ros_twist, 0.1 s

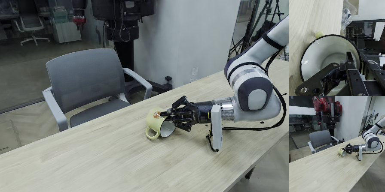R 660 20 86, 70 68 -22, 21 9 97, 12. Camera 287 392 473, 69 -52 -50, -61 -79 -1

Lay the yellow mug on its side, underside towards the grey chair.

twist: {linear: {x: 0.000, y: 0.000, z: 0.000}, angular: {x: 0.00, y: 0.00, z: 0.00}}
gripper: {position: 0.046}
